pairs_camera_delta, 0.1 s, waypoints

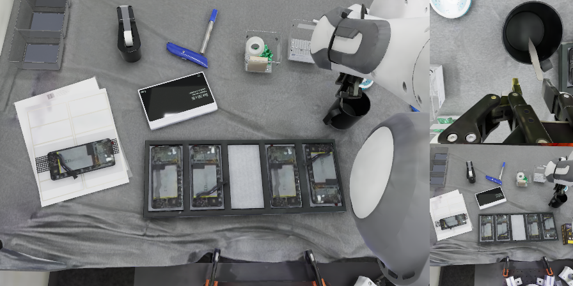R 305 -134 863, -2 33 94, -12 93 -33, 32. Camera 899, 7 -35 -93

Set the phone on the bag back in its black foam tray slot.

position x=-56 y=+13 z=-30 rotation rx=-1.3 ry=+3.4 rz=+8.8 grip=+1
